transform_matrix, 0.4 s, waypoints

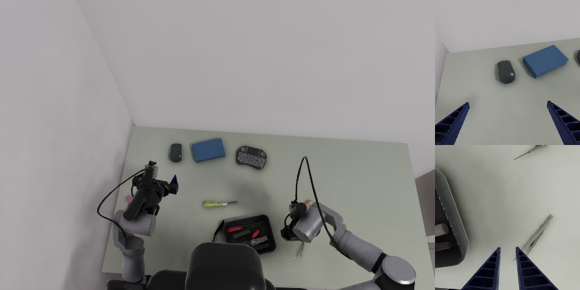R 253 -310 66, 1 0 -100, 13 -99 0, 22. L 442 226 199, 81 -11 -58, -13 -99 1, 103. Camera 77 -4 1336, 40 2 -91, 6 -100 1
right matrix: 0.992 0.128 0.007 0.253 0.128 -0.992 0.004 -0.310 0.007 -0.003 -1.000 0.066; gripper: 0.022
left matrix: 0.574 -0.134 0.808 0.442 -0.073 -0.991 -0.113 0.226 0.816 0.006 -0.579 0.199; gripper: 0.103

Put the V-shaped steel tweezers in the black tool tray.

right matrix: 0.946 -0.325 0.002 0.242 -0.325 -0.946 -0.001 -0.359 0.003 0.000 -1.000 0.061; gripper: 0.027
